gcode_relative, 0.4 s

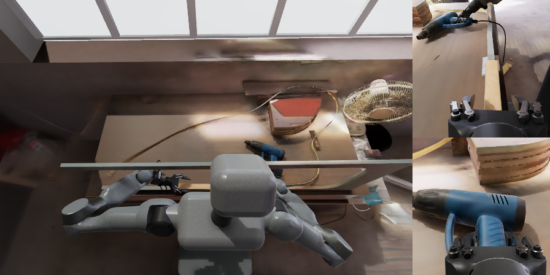R 417 -379 29, 77 -19 -61, -21 -98 4, 49. L 232 159 94, -1 -82 -57, -100 1 0, 69. Camera -109 39 1344, 47 1 -88, 0 -100 -1

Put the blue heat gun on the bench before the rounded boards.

T1 G91 G1 X0.6 Y-0.9 Z1.4 A0.4 B0.1 C-0.1 S70.3
T2 G91 G1 X0.0 Y0.0 Z0.0 A0.0 B0.0 C0.0 S70.3
